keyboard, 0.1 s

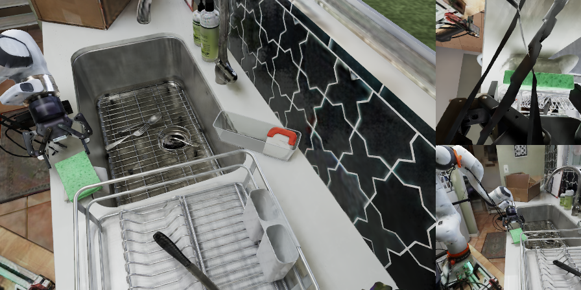R -362 630 481, 43 55 -72, 85 4 53, 88. Camera 920, 0 76 65, 100 0 0

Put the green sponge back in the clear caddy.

> a1 r1 w1 x18
